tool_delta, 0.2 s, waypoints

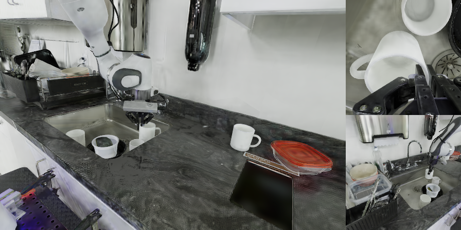R -130 374 754, -3 98 17, -100 -2 -8, 8. Camera 360, 3 37 93, 100 -8 0

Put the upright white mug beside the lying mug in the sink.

R496486532502497497493
